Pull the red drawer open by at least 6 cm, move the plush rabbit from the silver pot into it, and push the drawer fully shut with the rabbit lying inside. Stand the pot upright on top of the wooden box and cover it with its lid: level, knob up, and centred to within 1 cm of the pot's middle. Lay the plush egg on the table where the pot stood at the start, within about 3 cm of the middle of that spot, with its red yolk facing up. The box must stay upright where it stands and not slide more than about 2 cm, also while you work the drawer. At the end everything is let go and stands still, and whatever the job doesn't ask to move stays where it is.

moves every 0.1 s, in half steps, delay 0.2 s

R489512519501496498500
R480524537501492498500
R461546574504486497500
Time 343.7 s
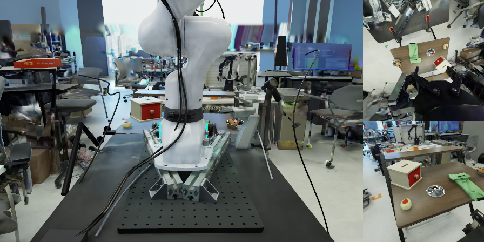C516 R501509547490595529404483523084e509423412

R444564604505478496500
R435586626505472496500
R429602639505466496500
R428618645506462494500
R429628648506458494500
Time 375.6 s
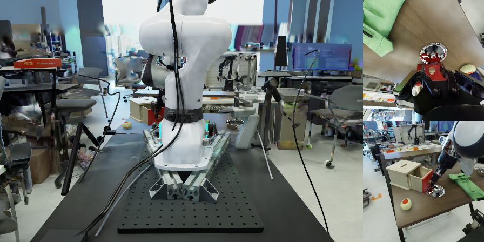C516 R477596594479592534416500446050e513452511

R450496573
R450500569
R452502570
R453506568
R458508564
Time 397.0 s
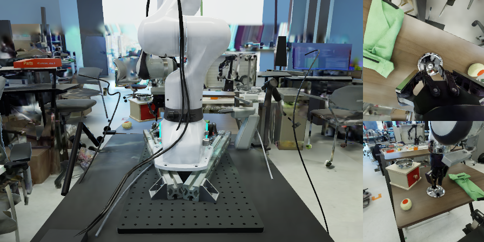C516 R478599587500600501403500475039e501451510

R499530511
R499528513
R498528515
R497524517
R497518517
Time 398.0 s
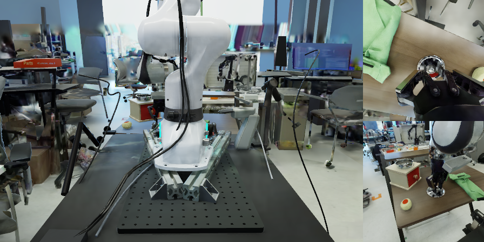C516 R478604586500600500403500475038e501454512

R500510509500498500473
R500506504498500499482
R503506499498500499483
R502506497498500499483
R503506495
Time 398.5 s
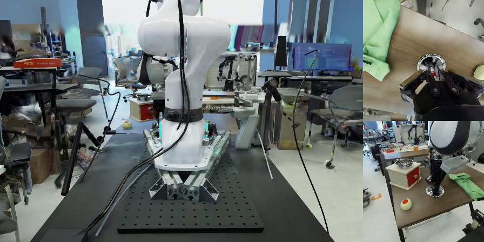C516 R477605589500600502403500475018e500455512

R503506495
R503506495
R503506495
R503506495
R503506495
R501506494
R501506494
R501506494
R501506494
R501506494
R501506494
R501478494
R501450494
R499394497
R495340502
R483302514
R472286521
R456296537496498503490
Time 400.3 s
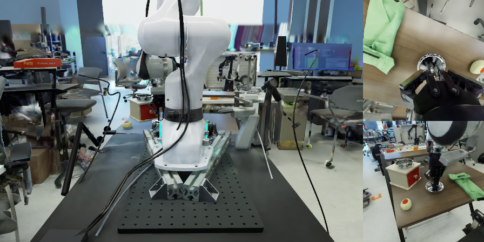C516 R477596592501600502403502474017e500451510

R443316553495498504490
R424360579495496504490
R410400601494496506490
R400456618494496506490
R395500631494496506490
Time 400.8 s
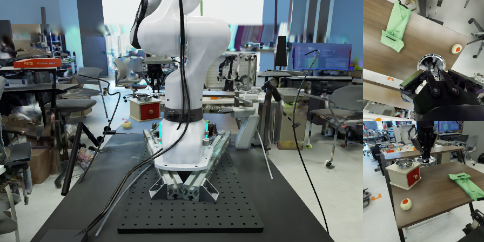C516 R469562604503600503404504473017e499442502

R406528619494498506490
R421538609496498507490
R443528585497500505490
R460512567
R481496538
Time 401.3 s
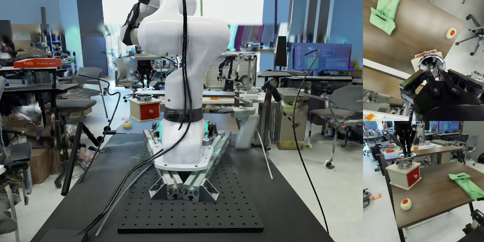C516 R453562623502600501405503470017e492459513

R497486514
R502480501
R504476497
R502476497
R500476496
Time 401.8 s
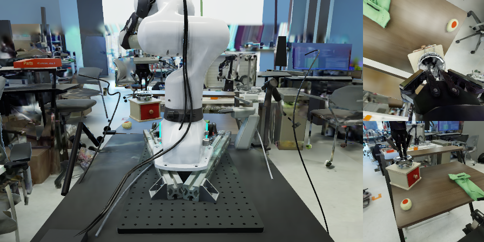C516 R451565628502600501404502471017e489470518

R500476496
R500476496
R501478494
R501482494
R499488493
R499494493
R498500495
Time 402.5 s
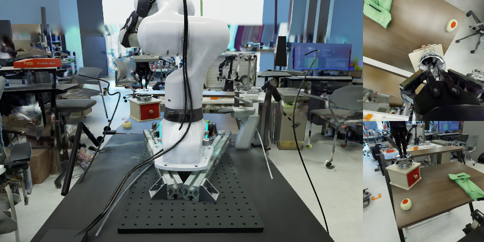C516 R451563629502600502404502471017e489469518

R500504496
R500504496
R500504496
R499504497
hold
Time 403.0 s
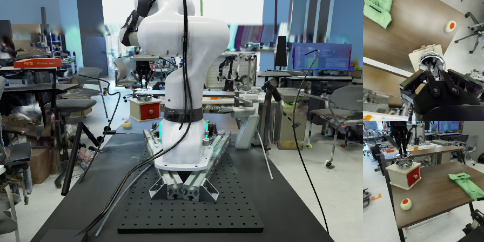C516 R451562628501600501404501471017e490469517

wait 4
R500506500
R500516500
R500524500
R501528503
R500530504
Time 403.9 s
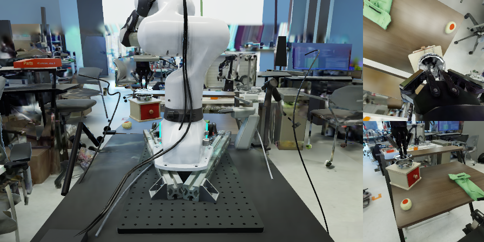C516 R451563627501600500405500470017e490468517

R501532507
R500534509
R499536511
R498536512
R498534512
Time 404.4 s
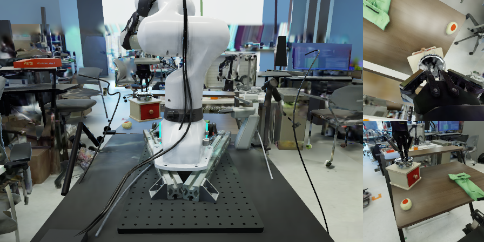C516 R451567626500600499405500470017e490469517

R497526514
R498520515
R498514515
R498512515
R498512515
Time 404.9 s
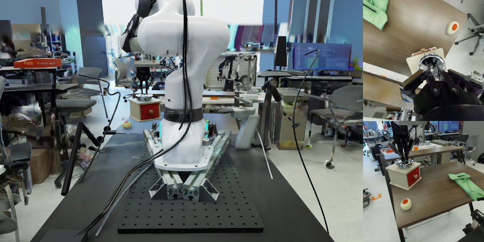C516 R451570626500600499405500470017e490470518

R499512513
R499512511
R500512509
R500512509
R501512507
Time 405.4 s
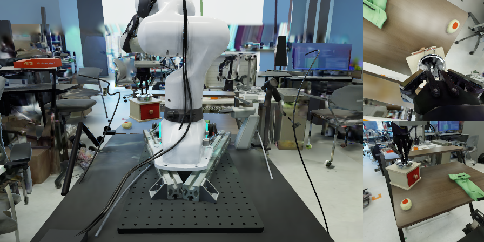C516 R451570627500600500405500470017e490470518

R502512505
R501510503
R502510501
R501506498
R501506498
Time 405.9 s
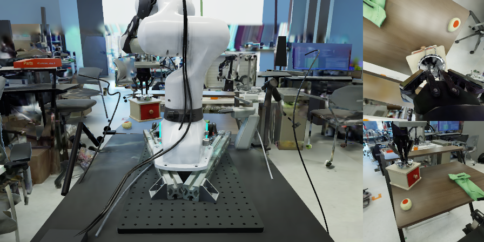C516 R451571628500600501404500471018e490471518

R501506498
R501506498498498499514
R501506498498498499513
R501506498498498499513
R501500498499498497506
R501496498
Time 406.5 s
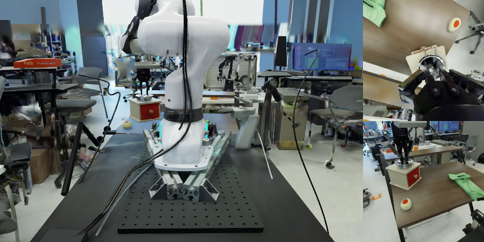C516 R451572628500600501405500470027e490472519

R501496498
R501496498
R501496498
R502496497
R502496497
R502496497
R500470496
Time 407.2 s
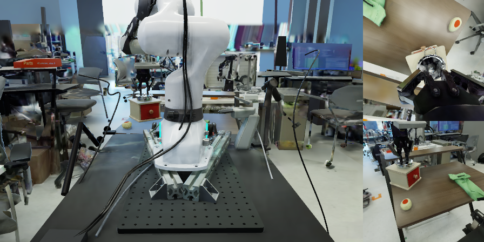C516 R451572628500600501405500470030e490472519

R499442493
R491420467500502500500
R481404439500504500500
R468432393499510502516
R458466353497516501516
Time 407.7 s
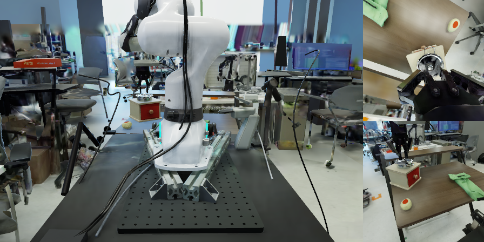C516 R450567628501600501405501469030e489470517

R452492322499524502529
R450506305499528502520
R457524302499532502521
R464536306501534503512
R475556331501534503509
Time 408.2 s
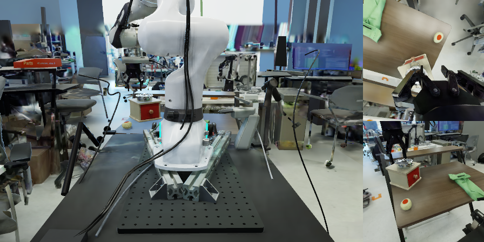C516 R441564611502600500403502475057e487455509

R485572354503534504500
R498580396503530504500
R507582430503528504500
R513578468503522504500
R515578494503518504500
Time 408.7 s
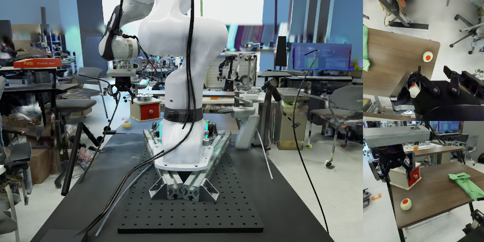C516 R432579583502600499400502492070e484447502

R509566505503512504500
R503554506503510504500
R494530506504508505500
R491512504504508505500
R490498501504508505500
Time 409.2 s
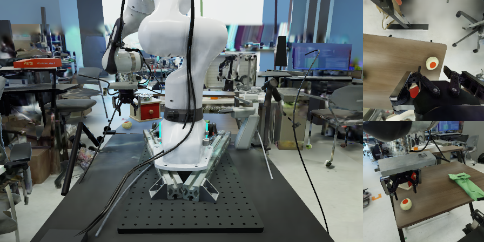C516 R436593581502600498400502497070e482452505

R491492500503508504500
R492492498503508504500
R493494496503508504500
R494494494503506504500
R497496494
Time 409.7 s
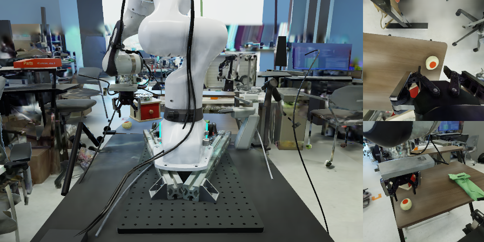C516 R435594583501600499400501498070e481453506

R499496490
R501496489
R501496489
R502494492
R501492494
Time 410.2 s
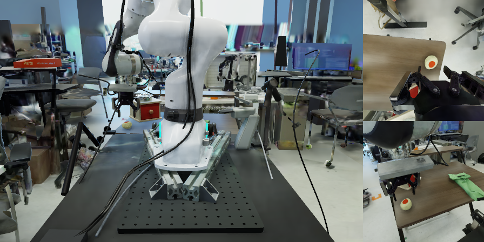C516 R434595583500600500400500500070e481453506

R502492497
R501494498
hold
hold
hold
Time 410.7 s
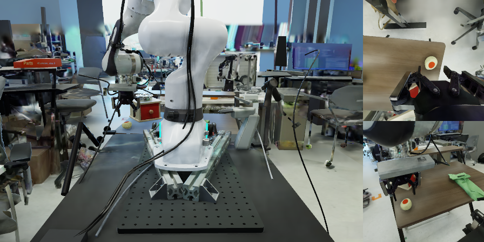C516 R434594582500600500400500501070e482452506

hold
R500520500
R498534499
R497536501
R495544504
R493546508
R492544510
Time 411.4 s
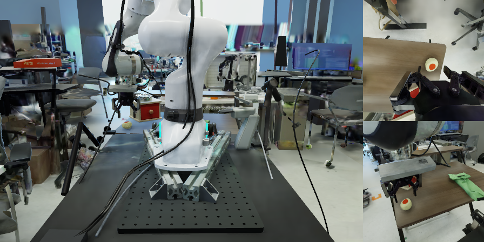C516 R435596580500600500400500501070e481453506

R493542512
R492538514
R493530517
R492528518
R491530520
